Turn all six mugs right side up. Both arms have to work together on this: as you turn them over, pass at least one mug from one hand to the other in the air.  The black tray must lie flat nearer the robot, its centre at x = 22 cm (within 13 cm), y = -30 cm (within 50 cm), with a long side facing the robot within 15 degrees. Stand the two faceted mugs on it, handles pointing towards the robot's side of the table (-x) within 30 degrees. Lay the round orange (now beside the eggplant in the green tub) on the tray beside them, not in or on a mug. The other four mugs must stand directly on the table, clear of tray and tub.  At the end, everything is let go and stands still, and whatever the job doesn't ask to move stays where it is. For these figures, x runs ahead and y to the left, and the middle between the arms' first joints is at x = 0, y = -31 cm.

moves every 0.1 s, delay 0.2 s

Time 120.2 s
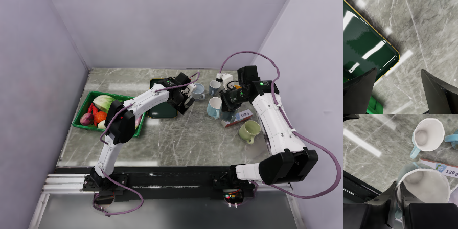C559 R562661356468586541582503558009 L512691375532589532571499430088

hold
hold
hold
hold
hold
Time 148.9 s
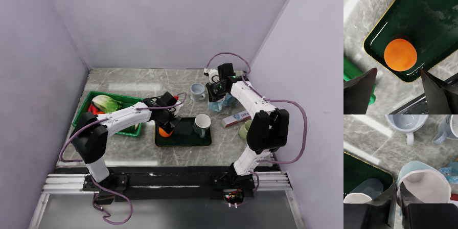C559 R552678385472584546586501550008 L491691349529591530571500430088

R470490507 L463479493499503501500
R468485512503503499493 L461482490498504501500
R460480518506503499493 L453481490498504501500
R463479517507502499493 L459481493499503500500
R460481515506501500493 L461479492500504500500
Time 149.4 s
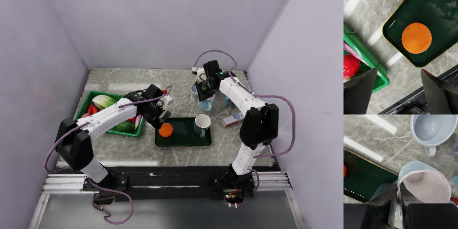C559 R538680386473587541586503551008 L477684350528591530573500431088

R462482516505503500493 L462481490499505500500
R458481519505503500493 L455481490498505501500
R467482517505503499493 L462483490499504501500
R464482513505503499493 L464483489499504500500
R462482511504502499493 L465482489499505500500
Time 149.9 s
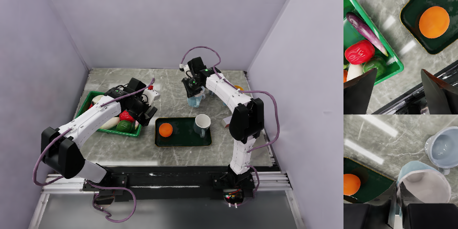C559 R522680391472586542585503552008 L462677351528591531574501432088

R457481514505503500493 L461480489499505499500
R465482512505502500493 L467482491499504499500
R468484499504502500493 L475480491500505499500
R471484489504503499493 L481480492501506499500
R480483475504503499493 L487480494502505498500
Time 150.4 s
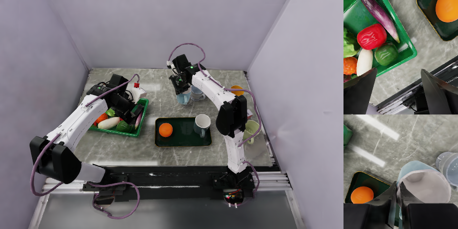C559 R507681394471586541585503553008 L449675350526592528574500432088

R489482467505502500493 L491482496503504498500
R498483459505502500493 L497483496503504498500
R503473472508503502493 L500484496503504498500
R501460478512503505493 L500485497503503498500
R499458480515503506493 L500485498503503497500
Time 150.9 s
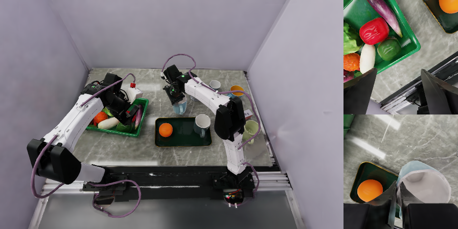C559 R505688377477592533585502553008 L446673349527593527572499430088

R501465470513502505493 L500486498503502498500
R501470475511502504493 L500491499
R498472473510501504493 L500497498
R499474474511502505493 L500502499
R503477468510503504493 L500503500
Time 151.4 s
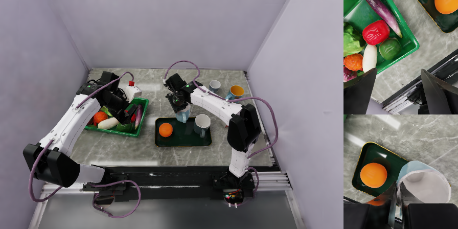C559 R507684365475590537585502552008 L446669349529591529570500429088

R502475474510503504493 L500502500
R499476480510502504493 L500502501
R498481487510503504493 L500502501
R500486488509503503493 L500502501
R500487489508502503493 L500502501
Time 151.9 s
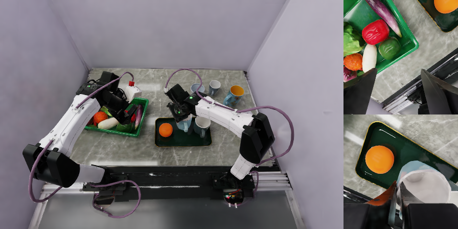C559 R509684353475589539585501552008 L446669349529591529570500429088

R498484493509502504493 L500502501
R497482496509502504493 L500502501
R497480501509502504493 L500502501
R496482502509502504493 L500502500
R497484503509502504493 L500502501
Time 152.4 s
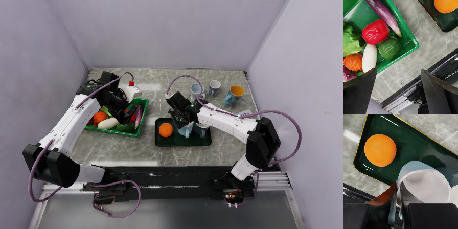C559 R510687347476589539586501552008 L446669349529591529570500429088

R498487501509502503493 L500502501
R497487501508501503493 L500502500
R496484503508501504493
R495482505509501504493
R495480506509501504493
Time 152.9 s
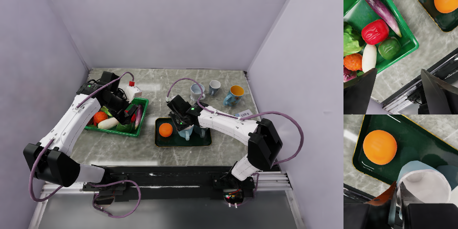C559 R510689345476589539586501551008 L446669349529591528570500429088

R495479506509501504493
R496479506508501503493
R496480507508501503493
R496482506507501503493
R497486506505501502493
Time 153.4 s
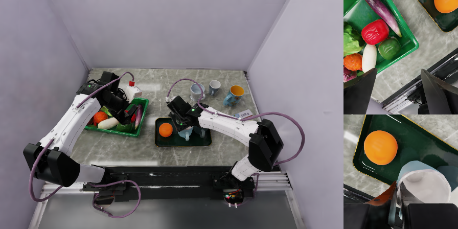C559 R510687345475587542586500551008 L446669349529591528570500429088

R497492505503501501493
R498496503
R497497503
R497497502
R497497502
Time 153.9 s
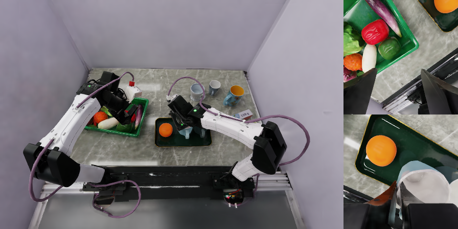C559 R510685346475585545586499550008 L446669349529591528570500429088

R498499501
hold
R500503499
R501504498
R501504498
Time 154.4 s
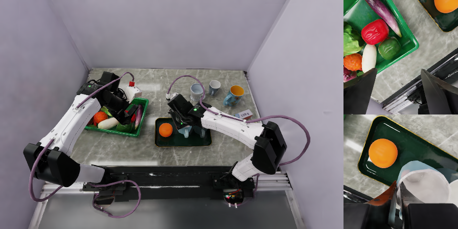C559 R509684347473584546586500550008 L446670349529591528570500429088

R501504499
R501504499
R501504499
R501503499
R501503499
R501502499
R501502499
R501501499
R501504498
R501507498
R501514497
R501521497
R501525497
R500525497
R498520499
